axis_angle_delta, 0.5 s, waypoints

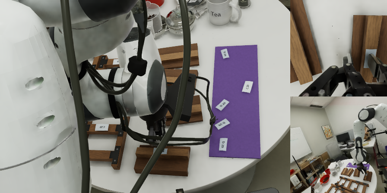R 383 -96 48, -17 5 -98, -94 30 17, 33. Camera -84 -175 853, 61 10 -79, -15 -96 -23

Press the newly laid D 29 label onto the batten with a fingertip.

position: -0.1 0.1 -0.7; rotation: 0.53 0.81 -0.24 0.5; gripper: 3.3
